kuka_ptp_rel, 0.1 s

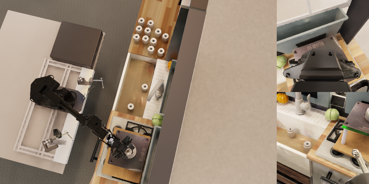R joints -23 0 13 1 39 0, 362 -152 211, 60 -25 -76, -39 -92 0, 34. Camera 399 -114 1241, -5 20 -98, 97 24 0

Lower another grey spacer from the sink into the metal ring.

PTP_REL {A1 0.15, A2 0.20, A3 0.09, A4 0.28, A5 -0.18, A6 -0.45}
GRIP(0.0)
